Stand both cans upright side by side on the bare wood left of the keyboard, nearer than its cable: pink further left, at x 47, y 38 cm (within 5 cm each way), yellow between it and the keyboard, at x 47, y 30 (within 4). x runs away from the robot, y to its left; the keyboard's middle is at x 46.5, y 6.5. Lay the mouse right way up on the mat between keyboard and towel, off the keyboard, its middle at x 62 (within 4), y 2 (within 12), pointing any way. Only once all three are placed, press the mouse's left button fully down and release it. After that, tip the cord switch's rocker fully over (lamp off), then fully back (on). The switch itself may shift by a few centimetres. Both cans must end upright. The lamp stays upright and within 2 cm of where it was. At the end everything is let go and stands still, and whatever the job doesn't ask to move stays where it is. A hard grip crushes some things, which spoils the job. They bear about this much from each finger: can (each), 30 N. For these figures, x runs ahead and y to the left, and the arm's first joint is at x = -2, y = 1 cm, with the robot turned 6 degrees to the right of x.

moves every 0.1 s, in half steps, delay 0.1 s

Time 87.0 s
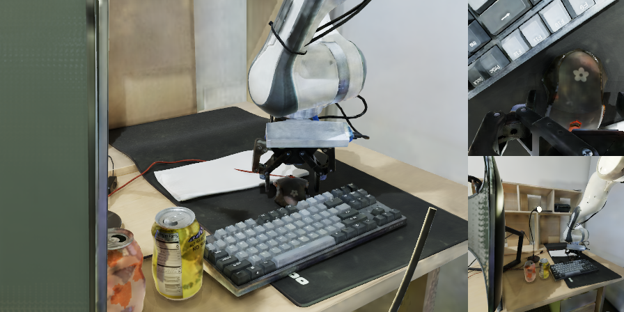C522 R529622497500599514400500500088e566480410

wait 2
R501470498
R501436498
R495422507497500501460
R492414510497500501460
R488436521496500500460
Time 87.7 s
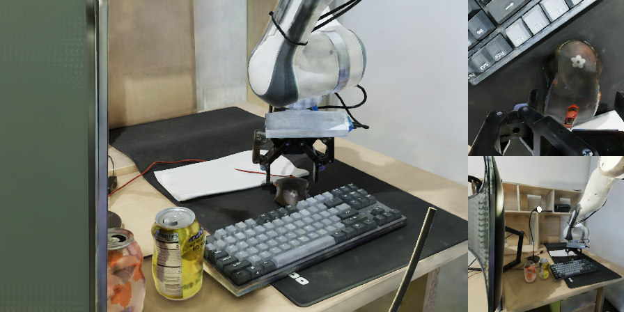C522 R528614500501599515400501500075e567478408

R488462526496500500460
R489486524496500500460
R489498524496500500460
R490506526498498499460
R490508528498498499466
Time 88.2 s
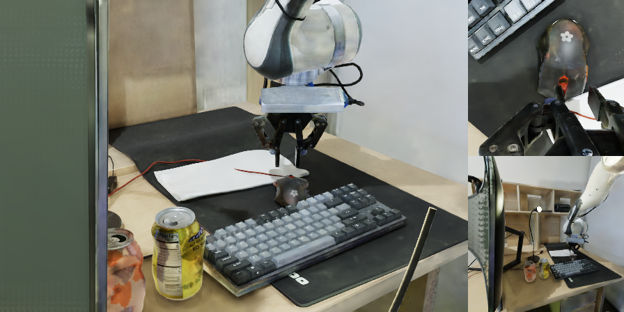C522 R526608504500599515400500501024e568476408

R490510526498498499476
R491510524496498500486
R491510524
R491510524
R489510519
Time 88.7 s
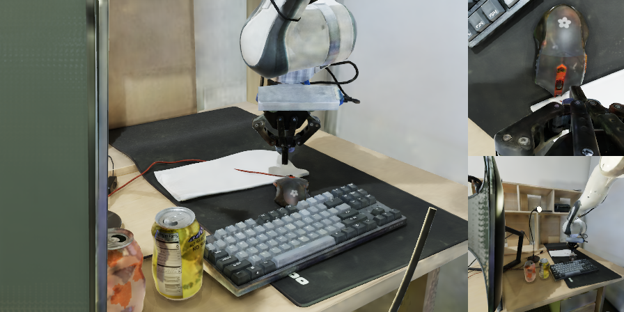C522 R526608507501599515400501501000e567478409

R489510513
R491510507
R492508504
R493508502
R493506502
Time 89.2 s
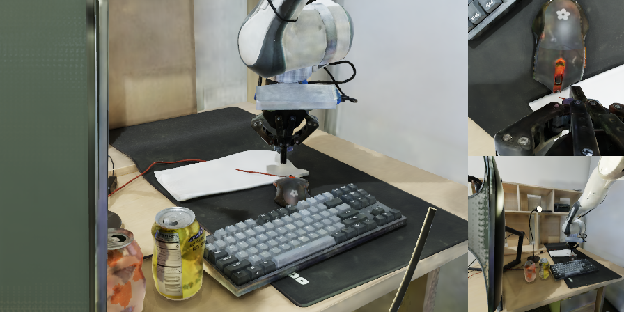C522 R525609509501599515400501501000e567479411

R495504502
R496502500
hold
hold
hold
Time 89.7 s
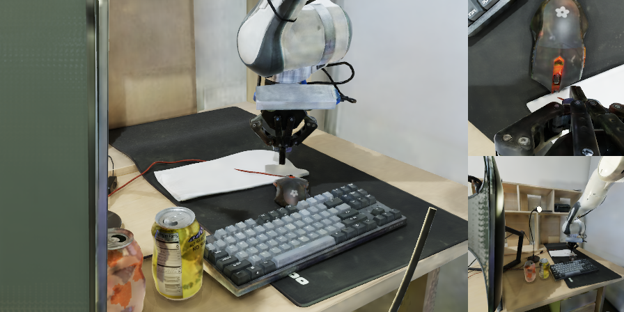C522 R524610509500599514400501499000e567480412

hold
hold
hold
R501506498
R501512498
R503514499
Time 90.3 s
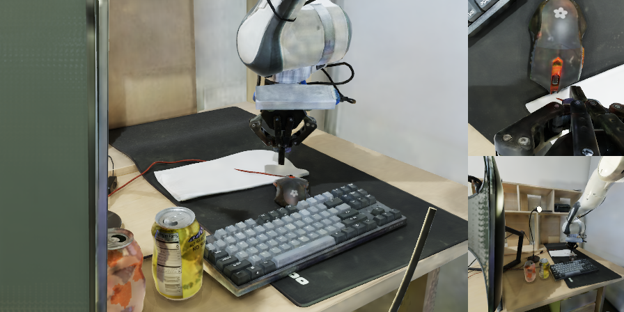C522 R524610509500599513400500500000e567480412

R502518501
R501520503
R499518504
R497520508
R497520509
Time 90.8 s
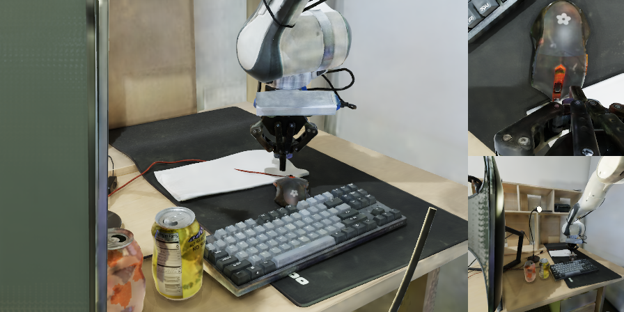C522 R525613508501599512400501500000e566481413

R496518511
R498520512
R497520514
R497520514506500502500
R497520514506500502500
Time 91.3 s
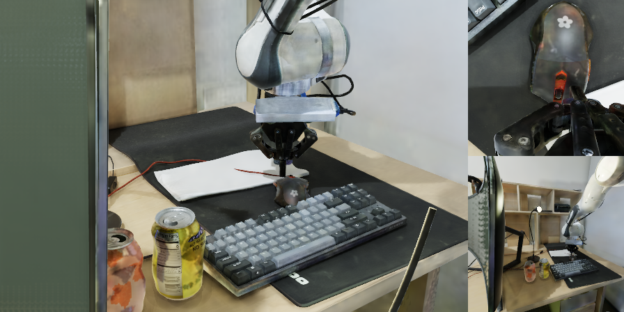C522 R525616508501599511400501500000e566483413

R498522512506500502500
R498526510
R499530508
R500534506
R502536505
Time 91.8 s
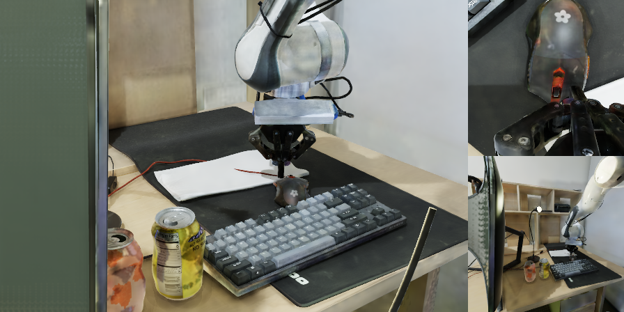C522 R524617509500599512400500500000e565484414

R503542503
R506546502
R507546498
R510544497
R510542495
